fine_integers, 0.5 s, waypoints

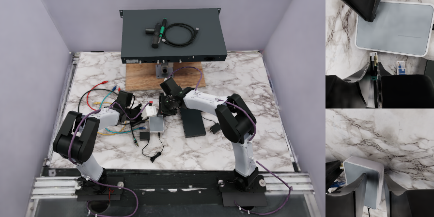R 336 33 32, 30 40 -87, 12 -92 -38, 29. L 310 124 21, 25 -66 -70, -97 -20 -16, 13. Camera -156 40 965, 49 -1 -87, -2 -100 0
33608,3271,3184,-27007,-801,-4527,2865,31001,12427,2137,19636,-17132,9551,1289

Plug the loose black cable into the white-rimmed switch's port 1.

33126,3170,2691,-27119,-883,-4267,2904,31448,11663,2910,19574,-17286,9982,0
